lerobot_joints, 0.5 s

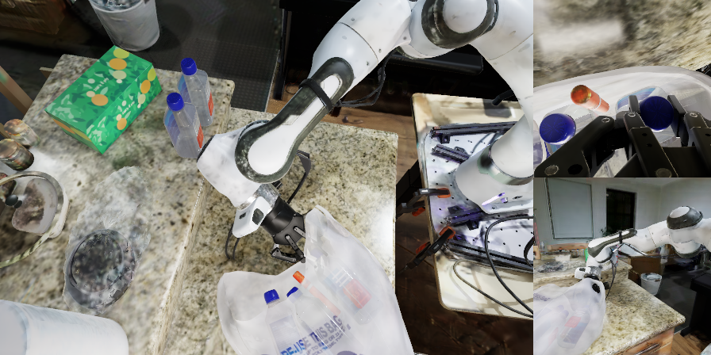R joints -32 67 59 -89 -6 93 -98, 472 263 45, -72 47 -51, -67 -67 32, 31. Camera 582 451 808, 2 -44 -90, -100 -7 1
{"j1.pos": -32.4, "j2.pos": 66.6, "j3.pos": 59.3, "j4.pos": -89.0, "j5.pos": -6.1, "j6.pos": 93.2, "j7.pos": -97.7, "grip.pos": 35}

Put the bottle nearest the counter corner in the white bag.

{"j1.pos": -31.8, "j2.pos": 67.1, "j3.pos": 58.2, "j4.pos": -91.3, "j5.pos": -4.9, "j6.pos": 95.7, "j7.pos": -95.7, "grip.pos": 0}
